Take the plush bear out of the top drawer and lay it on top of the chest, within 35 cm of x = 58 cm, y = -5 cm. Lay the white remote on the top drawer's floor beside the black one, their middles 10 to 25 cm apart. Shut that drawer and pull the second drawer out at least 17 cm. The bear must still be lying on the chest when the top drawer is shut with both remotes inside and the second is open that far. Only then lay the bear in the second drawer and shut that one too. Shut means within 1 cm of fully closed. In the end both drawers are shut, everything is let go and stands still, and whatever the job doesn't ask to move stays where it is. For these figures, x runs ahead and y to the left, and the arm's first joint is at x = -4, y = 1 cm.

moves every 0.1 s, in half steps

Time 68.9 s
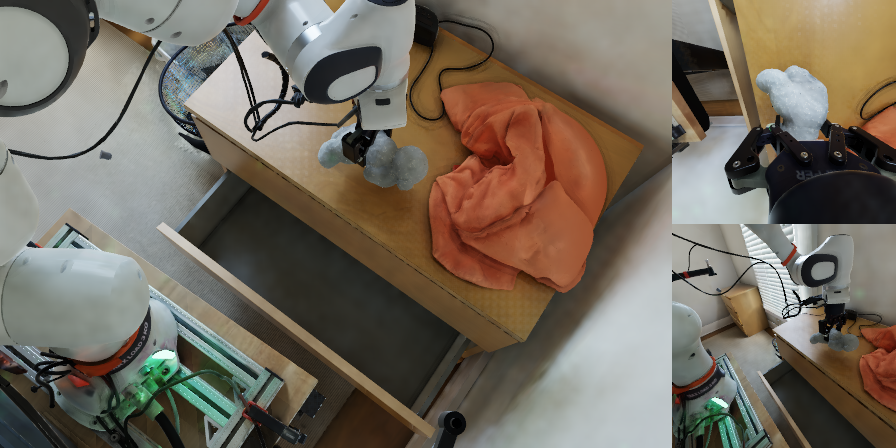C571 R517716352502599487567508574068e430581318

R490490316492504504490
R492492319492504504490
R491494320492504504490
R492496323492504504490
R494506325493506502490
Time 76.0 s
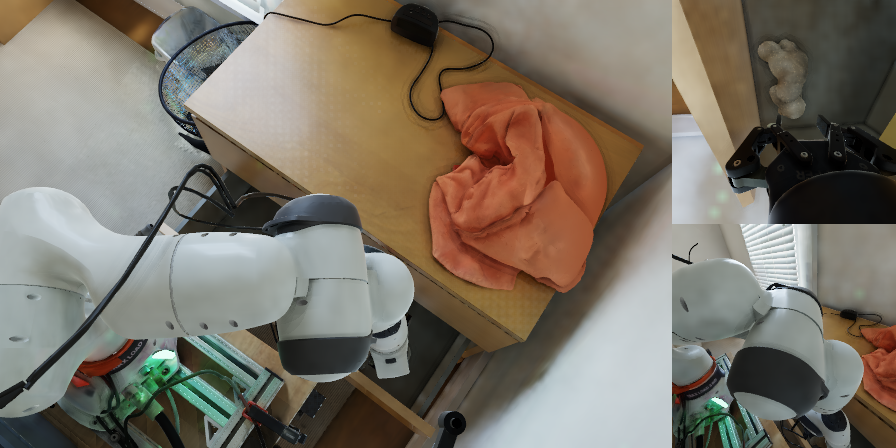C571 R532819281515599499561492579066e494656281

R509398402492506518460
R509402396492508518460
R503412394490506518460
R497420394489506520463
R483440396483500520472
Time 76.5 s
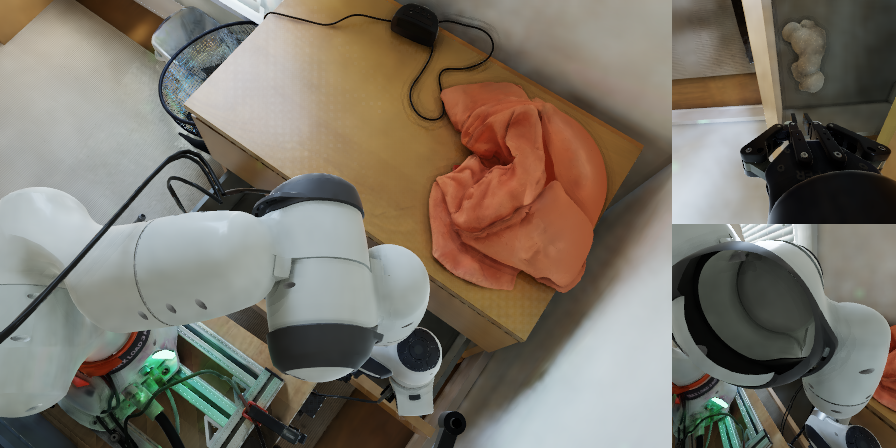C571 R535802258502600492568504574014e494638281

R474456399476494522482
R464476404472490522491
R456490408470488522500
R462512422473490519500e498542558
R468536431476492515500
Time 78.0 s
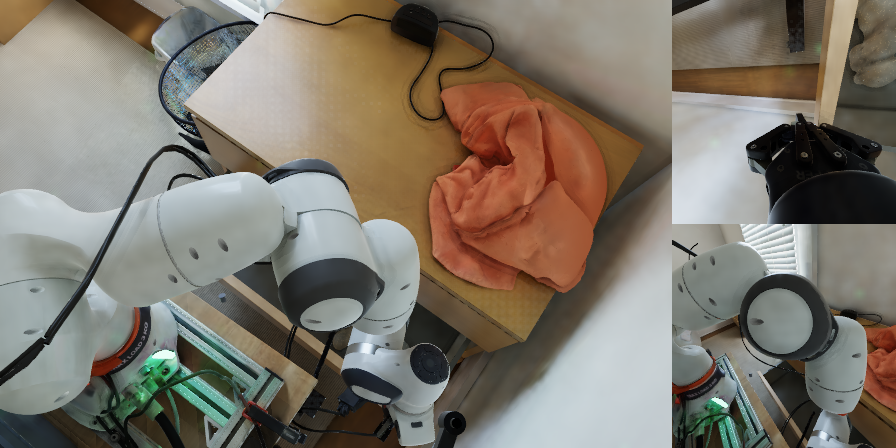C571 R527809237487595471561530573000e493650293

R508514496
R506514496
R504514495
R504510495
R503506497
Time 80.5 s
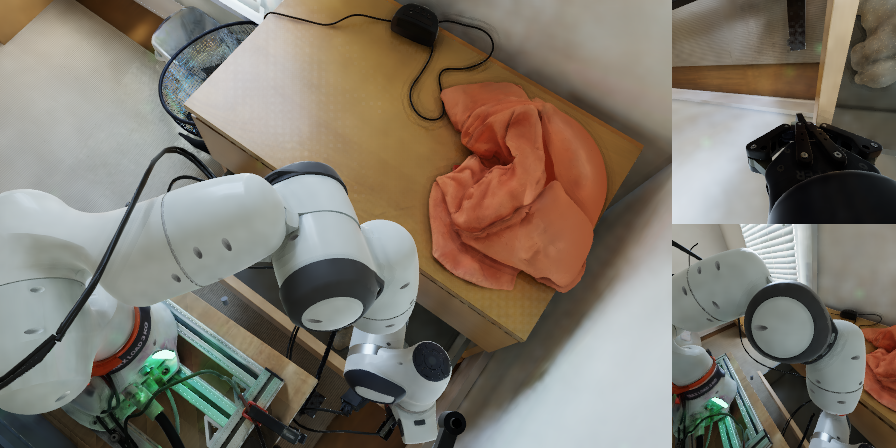C571 R528811238487595470560531574000e493652293

R534500545508486496500
R551502563514474490500
R570504584522458484500
R587506608530444478500
R596508624535438476500
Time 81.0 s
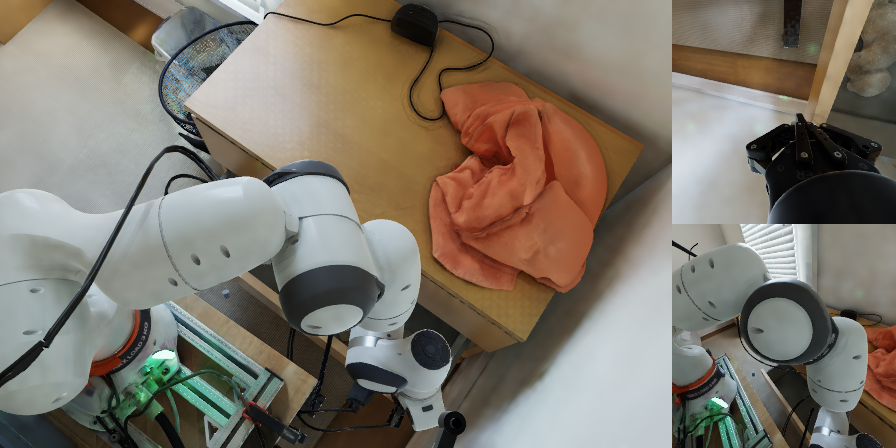C571 R535811247496597475546524586000e493651291

R599506629538434474500
R591502614534432473500
R585500593528432471500
R575498573523432469500
R567500560519432468500
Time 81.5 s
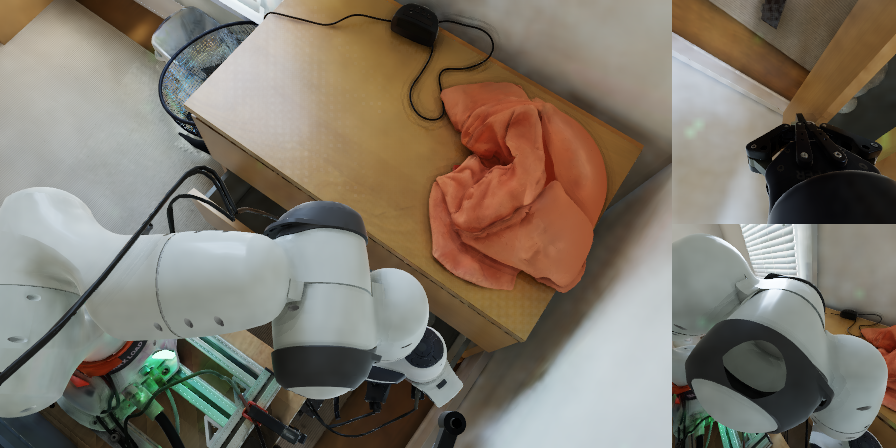C571 R547811265513599496508503600000e495649274

R561502551517432468500
R560504549515432467500
R560506549516432465500
R563506552516432465500
R567506553518434464500
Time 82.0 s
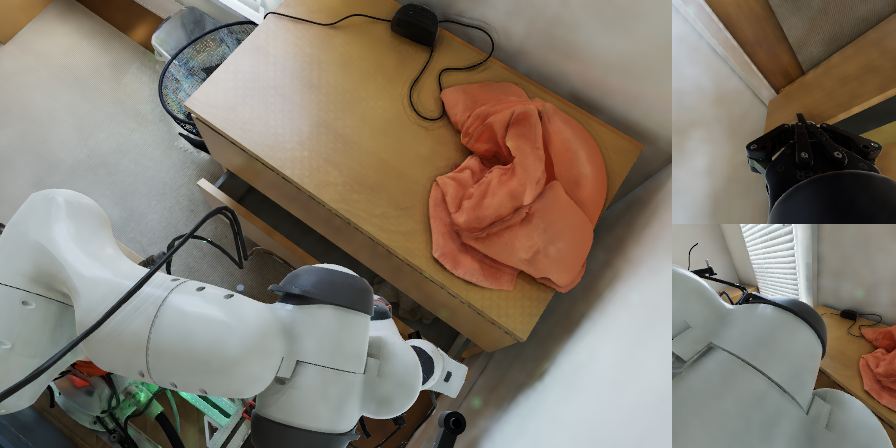C571 R551811273523596513465496593000e492653257

R570506556519434462500
R569506552514454469500
R567506547510472476500
R564506544506488483500
R562504543502494488500
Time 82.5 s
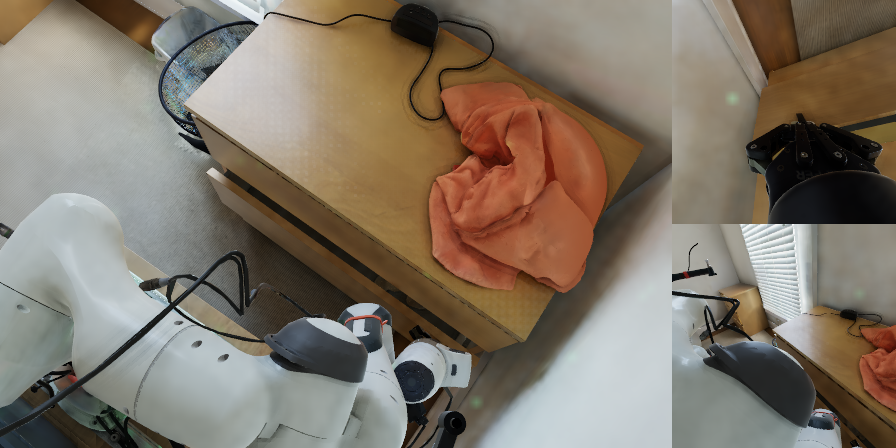C571 R557811280528592526443494582000e488661246

R558504542501496490500
R553502536501498490500
R548504528503500490500
R542504520502502492500
R536504512502504492500
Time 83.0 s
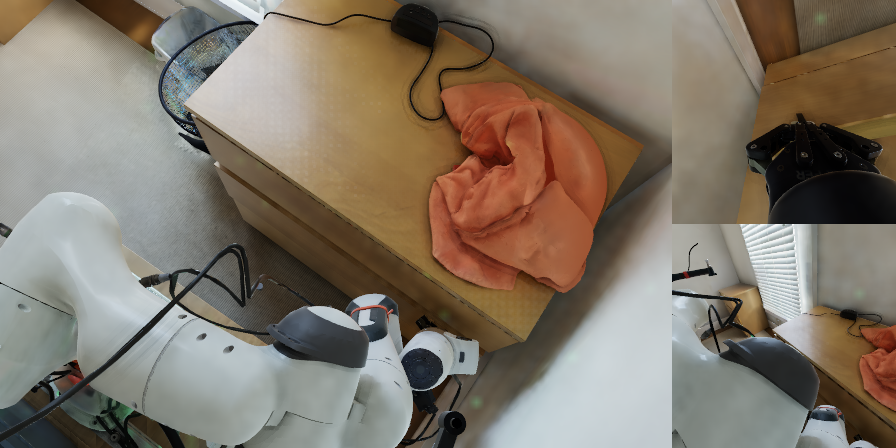C571 R561811285529592527441495580000e489662249

R532504506502504492500
R528504503502504492500
R528504503502506494500
R528504503502506494500
R528504503502506494500
R527504502502504494500
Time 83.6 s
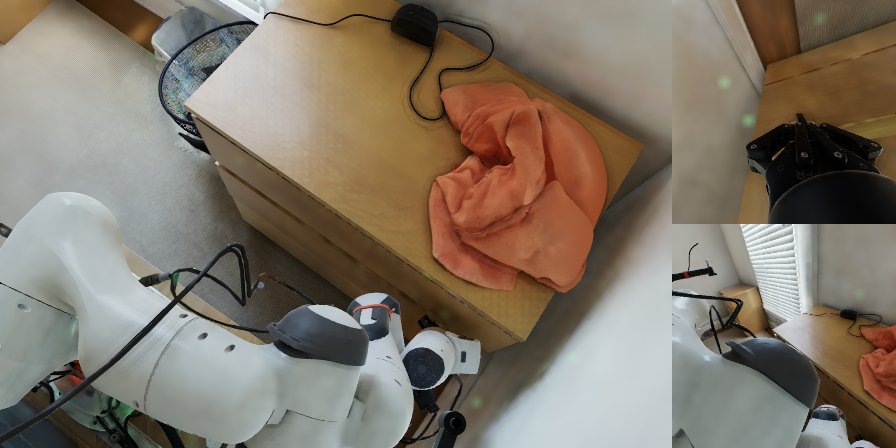C571 R562812286529592527441495581000e489663249

R522502505502502494500
R519500506502502494500
R518498508502502494500
R518496508502500494500
R518496508502500494500
R511498497502500494500
R504498487502500494500
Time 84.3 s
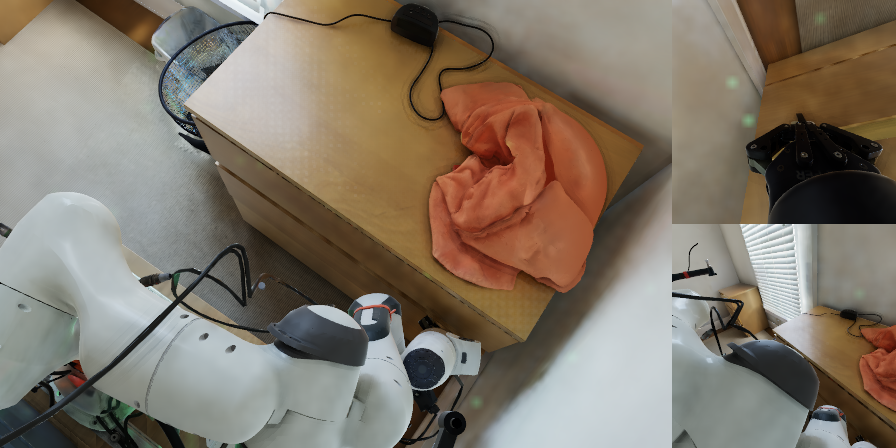C571 R563812285530592526442495581000e489664249

R493508464497500495540
R479516441494500498540
R475524427487500500540
R472530424482500503540
R478524438484498503540
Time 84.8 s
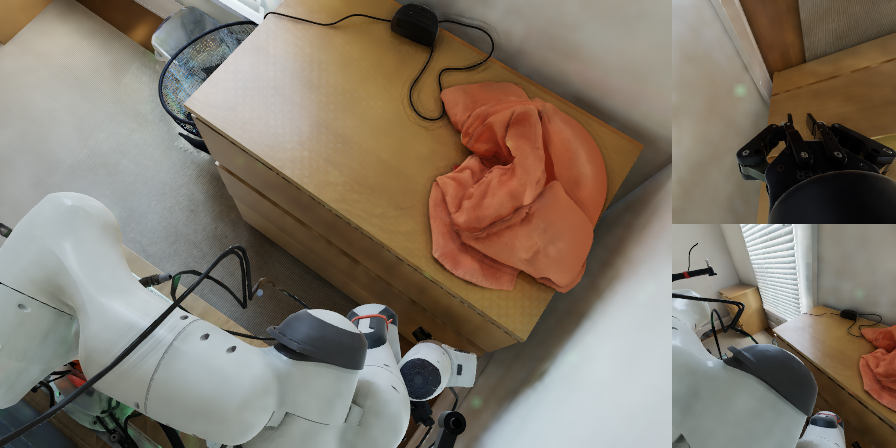C571 R559816277528594522442498582035e488664248

R488518454487498502540
R497508470492498499540
R499504477494500498540
R498502480494500498531
R498502480496500499522
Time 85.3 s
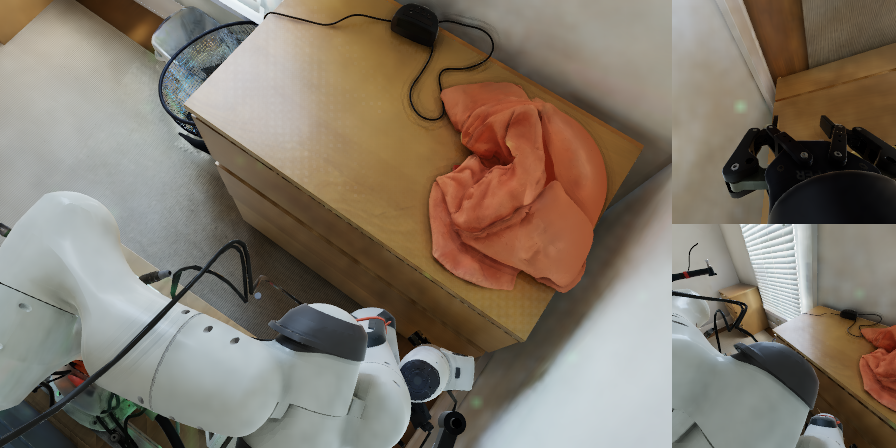C571 R558817274527594519442500581080e489665250

R499500483496500499514
R499500483496502499505
R499500483
R499498489
R501496496
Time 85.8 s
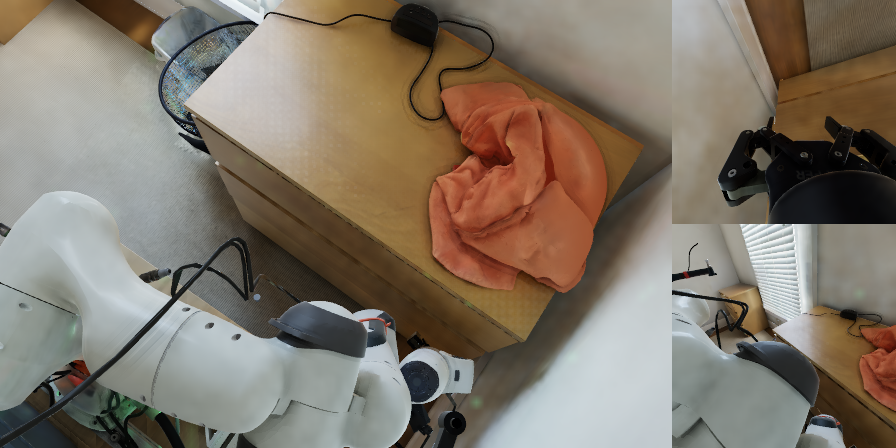C571 R558818272527595517443501582089e489665251

R500496500
R500496500
R500496500
R498496499
R497496501
R496498501
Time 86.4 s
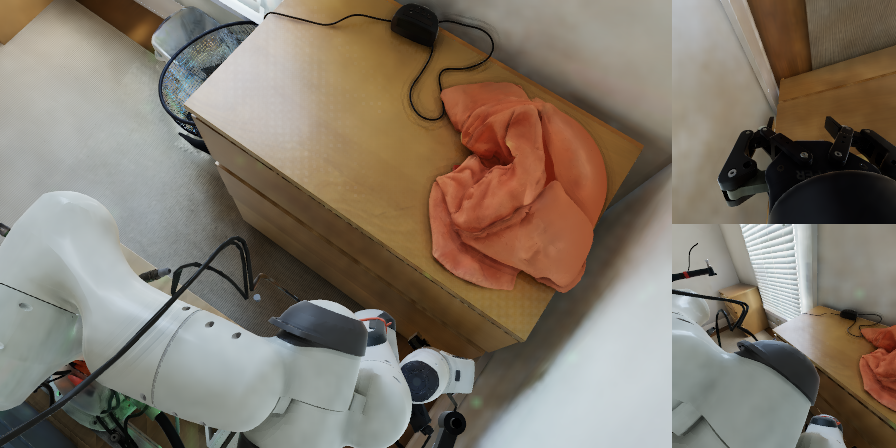C571 R559818272528595517442502582089e489665251

R496498501
R496500501
R496498501
hold
hold
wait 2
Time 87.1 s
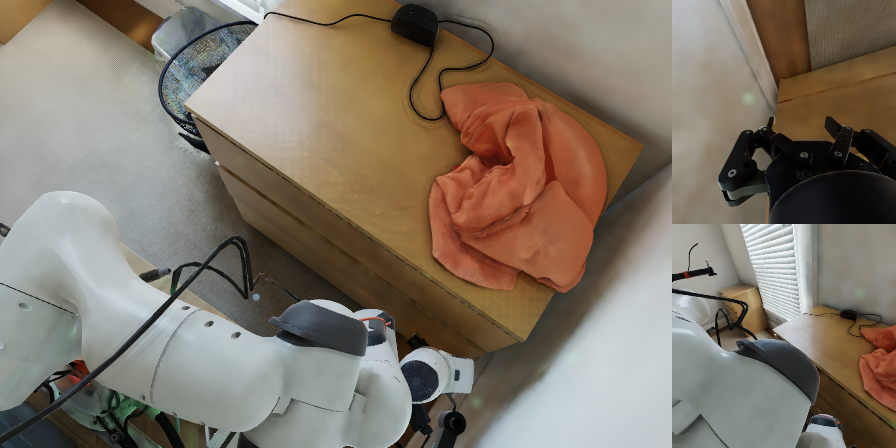C571 R558817272527595517442502582089e489664251

hold
hold
hold
hold
hold
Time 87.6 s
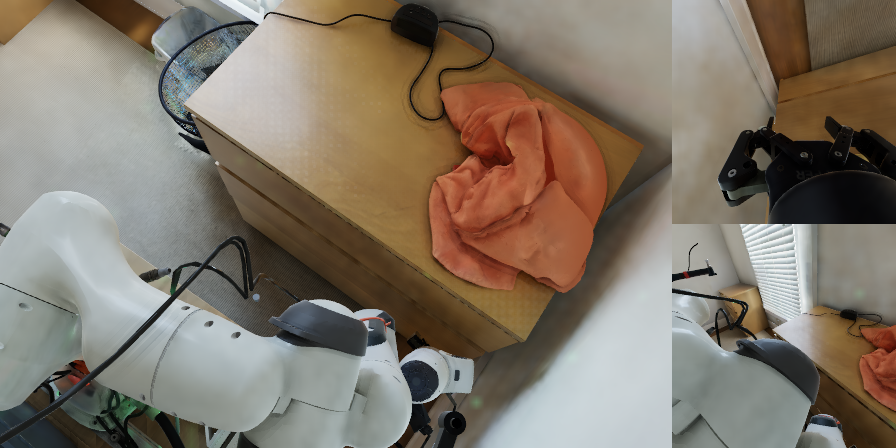C571 R558817272527595517442502582089e489664251

hold
hold
hold
hold
hold
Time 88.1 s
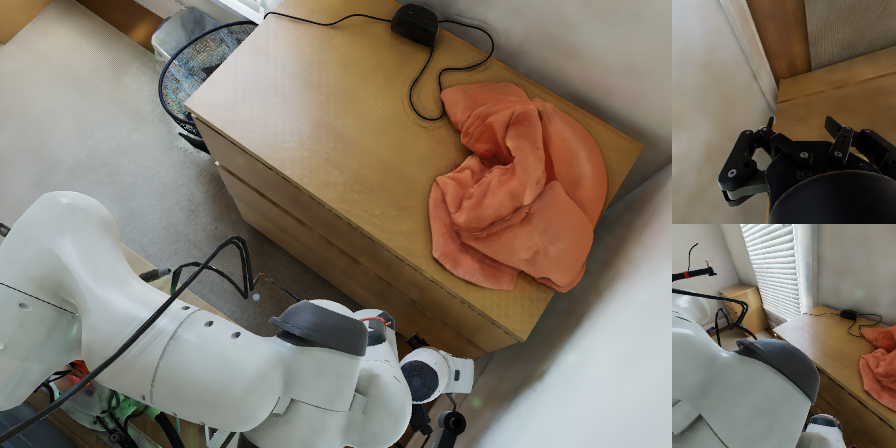C571 R558817272527595517442502582089e489664251

done
